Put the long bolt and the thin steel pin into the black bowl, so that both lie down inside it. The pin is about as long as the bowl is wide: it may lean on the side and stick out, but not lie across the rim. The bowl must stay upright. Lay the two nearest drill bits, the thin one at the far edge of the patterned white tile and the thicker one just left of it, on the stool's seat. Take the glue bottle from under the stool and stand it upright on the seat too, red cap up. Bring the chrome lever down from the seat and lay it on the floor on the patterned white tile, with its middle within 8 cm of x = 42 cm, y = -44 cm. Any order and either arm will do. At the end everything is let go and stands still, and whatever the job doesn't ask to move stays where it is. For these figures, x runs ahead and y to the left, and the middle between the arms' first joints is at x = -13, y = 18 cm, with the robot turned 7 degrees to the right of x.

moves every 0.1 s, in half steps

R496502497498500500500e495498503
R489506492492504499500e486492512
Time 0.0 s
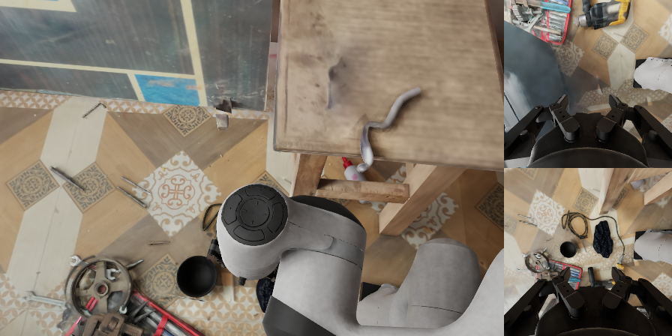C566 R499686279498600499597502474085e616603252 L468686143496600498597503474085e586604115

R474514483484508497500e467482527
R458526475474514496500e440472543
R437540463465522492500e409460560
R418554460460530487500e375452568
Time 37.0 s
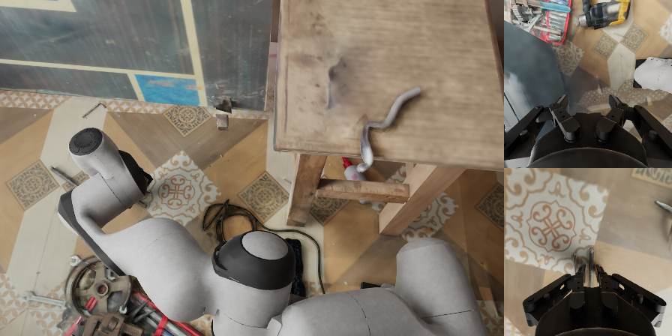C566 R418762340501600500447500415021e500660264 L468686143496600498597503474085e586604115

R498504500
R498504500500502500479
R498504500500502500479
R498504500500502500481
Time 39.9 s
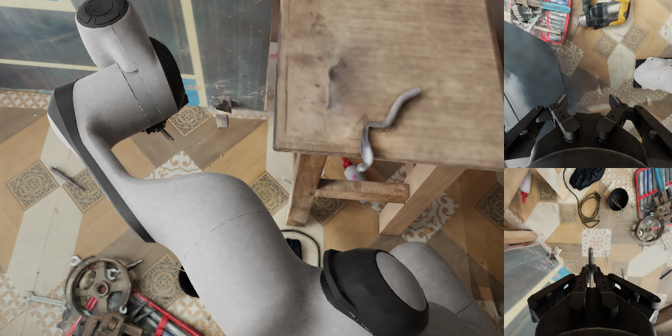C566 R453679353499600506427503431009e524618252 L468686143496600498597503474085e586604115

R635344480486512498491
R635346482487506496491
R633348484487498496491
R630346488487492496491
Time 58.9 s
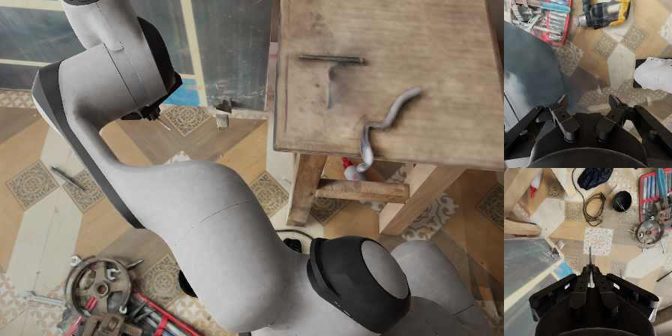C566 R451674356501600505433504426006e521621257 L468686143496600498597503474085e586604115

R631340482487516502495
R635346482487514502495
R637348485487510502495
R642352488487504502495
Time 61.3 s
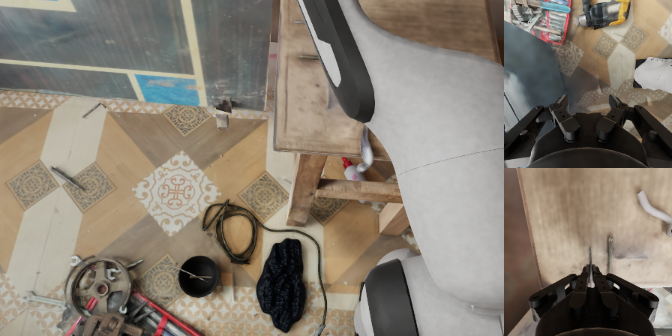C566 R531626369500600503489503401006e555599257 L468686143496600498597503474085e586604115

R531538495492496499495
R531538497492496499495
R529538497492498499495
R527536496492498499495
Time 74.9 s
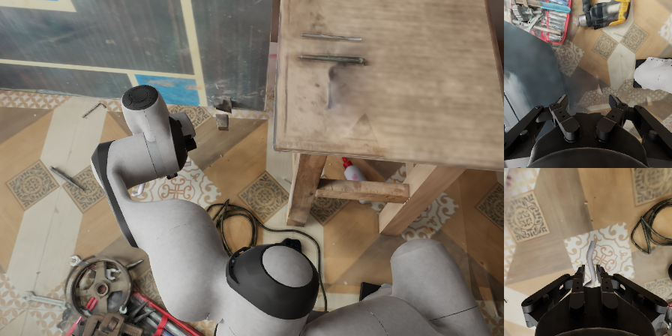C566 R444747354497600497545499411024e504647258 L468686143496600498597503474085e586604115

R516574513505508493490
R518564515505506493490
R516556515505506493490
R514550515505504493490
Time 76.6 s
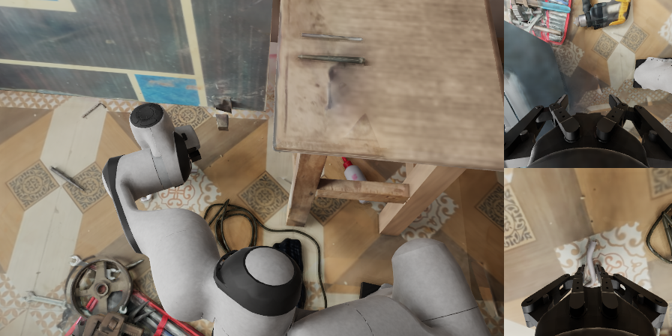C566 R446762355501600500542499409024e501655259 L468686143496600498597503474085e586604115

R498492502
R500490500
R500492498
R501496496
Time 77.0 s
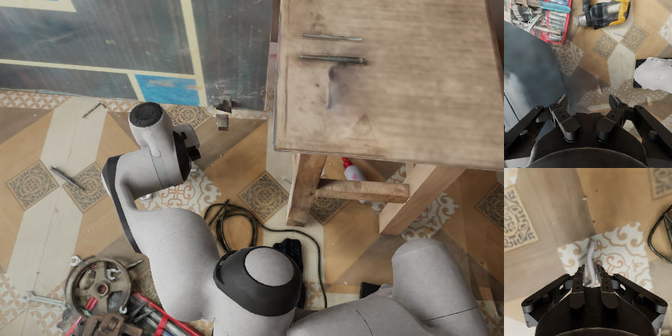C566 R446761356501600501542500409024e501656259 L468686143496600498597503474085e586604115

R501498494
R501498494
R501498494
R501498494
R501498494
R501498494
R501498494
R503498494
R503498494
R503498494
R503498494
R503498494498500500540
R503498496498500500540
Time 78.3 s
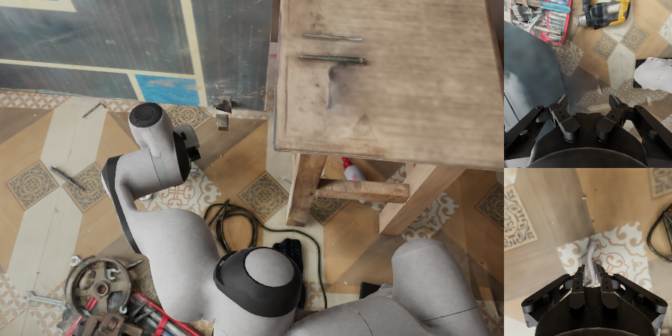C566 R446761356500600500542500409029e501655258 L468686143496600498597503474085e586604115

R503480496498500500540
R504462499500500500540
R518428499500500498539
R533398499501500496526
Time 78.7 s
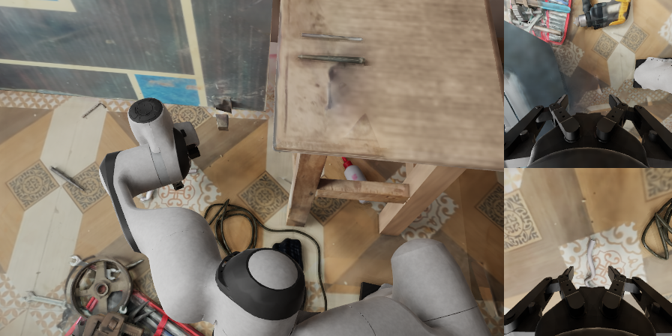C566 R446755356499600500541500409077e502652257 L468686143496600498597503474085e586604115

R583398492501498492514
R626406487502498490500
R662444477502496490500
R680476468502496490500
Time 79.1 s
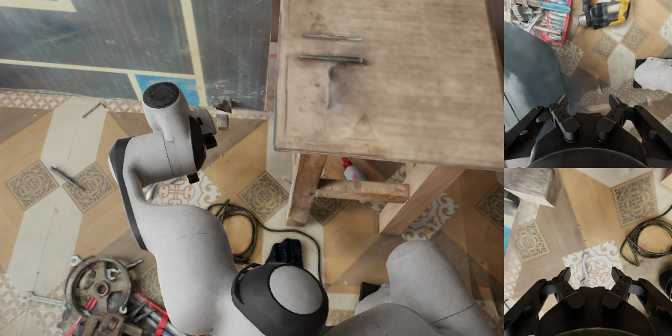C566 R461742355501600500540500408085e507643251 L468686143496600498597503474085e586604115

R667502470504496487500
R647514480509494485500
R623516493511494482500e520478465
R607514506514492478500
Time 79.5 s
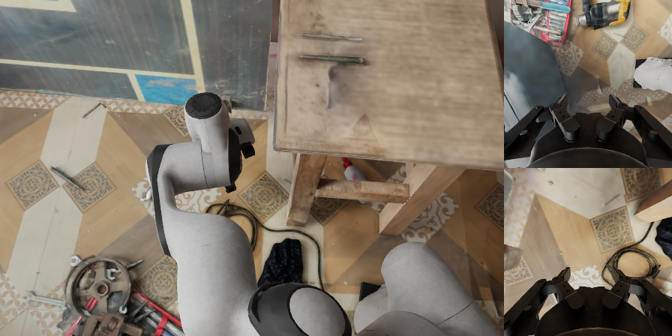C566 R483745350506600500539498408085e511637244 L468686143496600498597503474085e586604115

R595512516516492476500
R589510523516492476500
R592510530519492471500
R597514537522492465500
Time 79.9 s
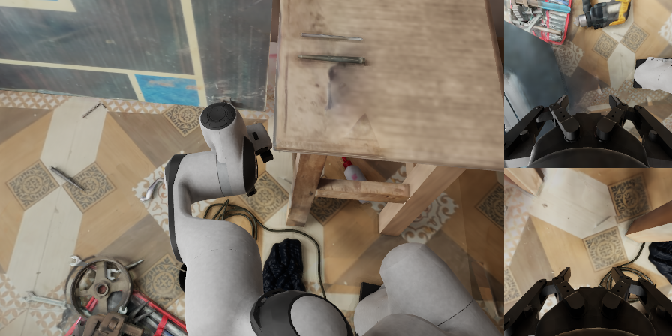C566 R497748350515599503539497408085e511638241 L468686143496600498597503474085e586604115

R597518547525492460500
R598524555528490454500
R589526562529490450500
R582526567529492448500
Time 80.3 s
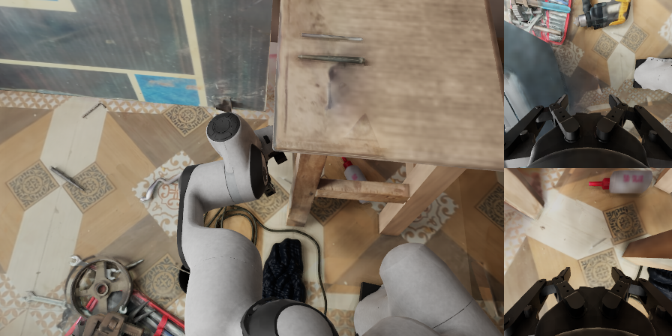C566 R510752352529595509540497408085e509643239 L468686143496600498597503474085e586604115

R571522569531494448500
R567520570531494450500
R561514571531494450500
R557510573529492450500
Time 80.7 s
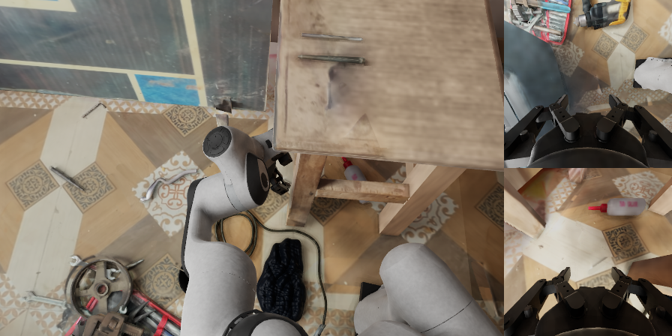C566 R521755357547587517539497408085e505655237 L468686143496600498597503474085e586604115

R555504572528494452500e476612500
R555502572528494452500e481608505
R559500569526496452500
R560498567526496452500
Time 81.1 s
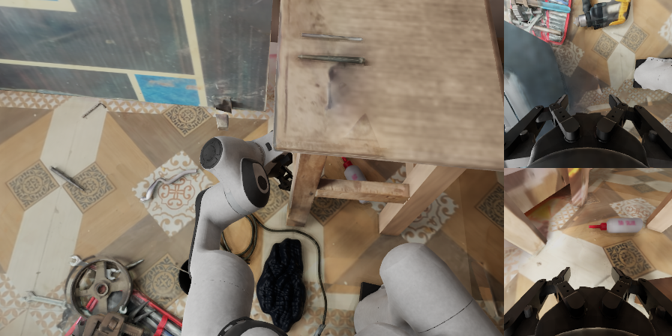C566 R531756361562574524538498408085e503666235 L468686143496600498597503474085e586604115

R562498563524500451500
R565496560524504451500e487588526
R558498551520506455500e488570534
R552500541517510462500
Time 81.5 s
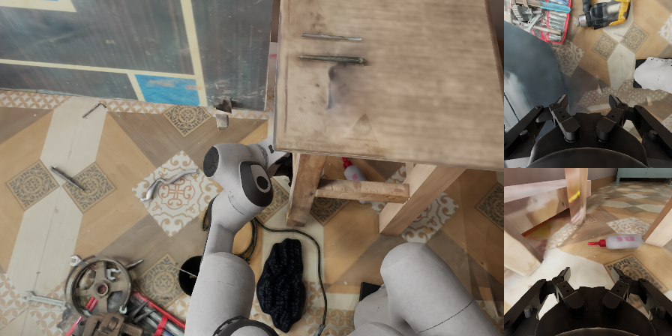C566 R541755365576559527535499406085e502674237 L468686143496600498597503474085e586604115

R528502535511506473500
R511498532507502481500
R499498530507498485500e494526521
R493498527506498487500
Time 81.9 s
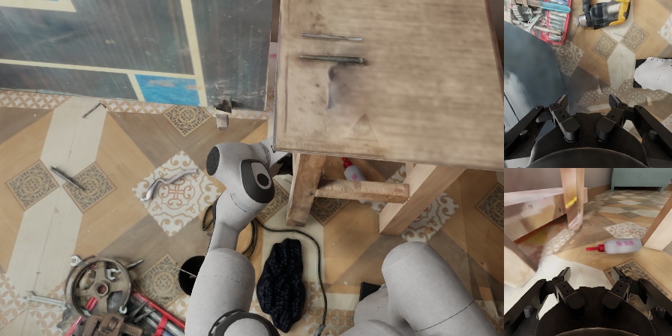C566 R545755366580555526531499405085e501676239 L468686143496600498597503474085e586604115

R492498525506498487500
R492500525504496489500
R494502523504498490500
R499502518503498492500
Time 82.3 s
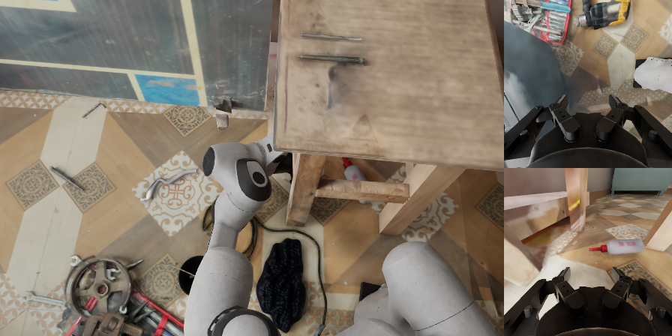C566 R543755368581552527532499405085e501677240 L468686143496600498597503474085e586604115

R502502513
R503500507
hold
R499498496
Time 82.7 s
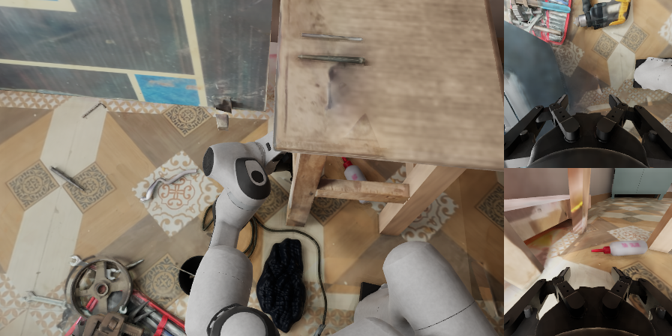C566 R544755370582549528533500405085e501680242 L468686143496600498597503474085e586604115

R497496493
R497496493
R497498493
R497498493
R497498493
R499496494
R501496494
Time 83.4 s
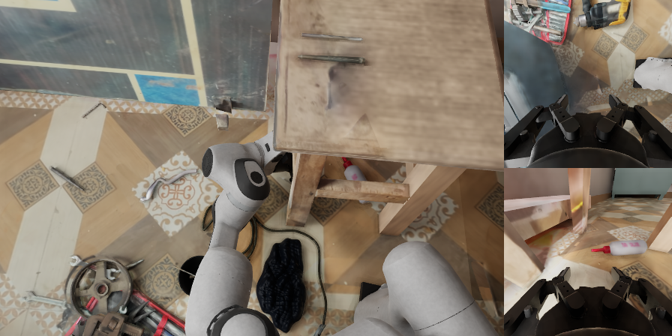C566 R544755370582549528533500406085e501680241 L468686143496600498597503474085e586604115

R501496496
R503498496
R503498496
R503500496
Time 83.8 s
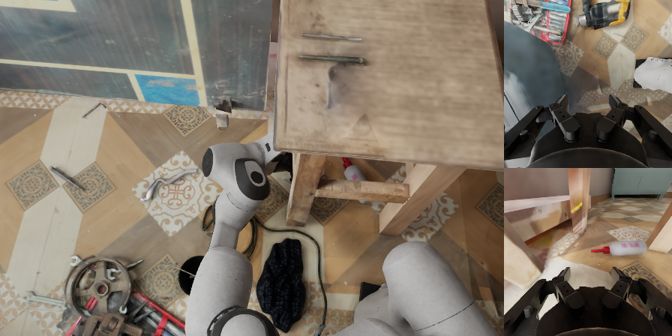C566 R544755369582549528533500405085e501680241 L468686143496600498597503474085e586604115

hold
hold
hold
hold
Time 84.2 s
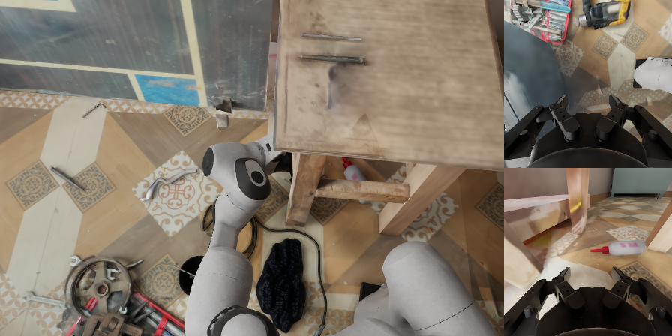C566 R544755369582550528532500405085e501679241 L468686143496600498597503474085e586604115

hold
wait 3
R507508497499506504500
R515514494499516508500
R522520490498524512500
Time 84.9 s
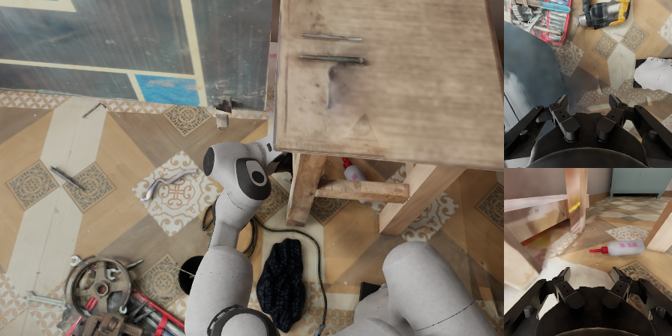C566 R544755369582550527531500405085e501679241 L468686143496600498597503474085e586604115

R525526486499530516500e490456557
R522530488499532520500e489450563
R518530487498534522500
R518526487499534520500
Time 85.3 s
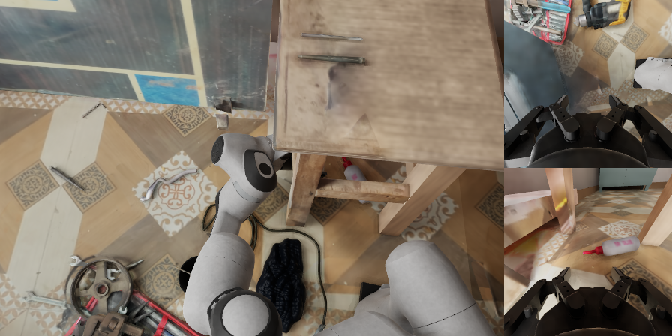C566 R550757367582555516518502402085e500674247 L468686143496600498597503474085e586604115

R518522489499534516500
R519520493502534513500
R521520497502534511500
R524518502505532507500e498496560
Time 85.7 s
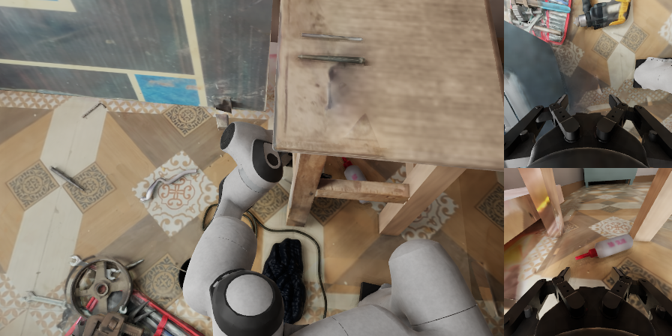C566 R555758365582558504503503400085e499670254 L468686143496600498597503474085e586604115

R525516506505532505500e497500562
R525514508504532501500
R525512508502530498500
R524510512501526494500
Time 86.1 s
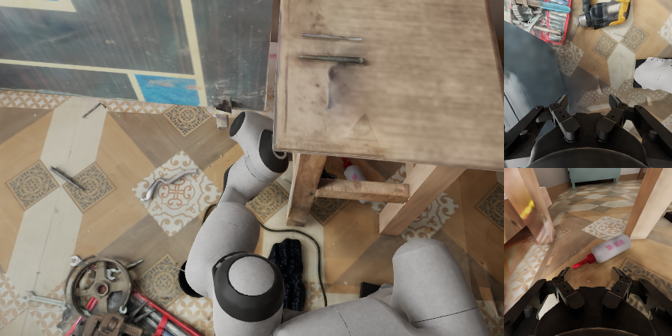C566 R560758365581558494489505401085e499670260 L468686143496600498597503474085e586604115

R524508514501524492500
R522506514502520488500e501516553
R522506516500516486500e502518549
R518508515500512488500
